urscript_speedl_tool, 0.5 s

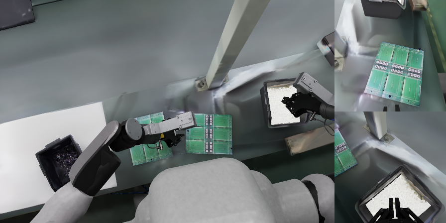R 375 990 232, -47 82 33, 58 0 82, 3. L 40 1044 139, 57 81 13, 23 -1 -97, 14. Camera 1093, 0 98 20, 100 0 0

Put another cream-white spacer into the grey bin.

speedl(in_tool([-0.011, 0.006, 0.004, -0.03, 0.00, 0.01]), a=5) # right
rq_move(255) # right
speedl(in_tool([0.006, -0.001, 0.019, 0.01, -0.04, 0.00]), a=5) # left
rq_move(201) # left
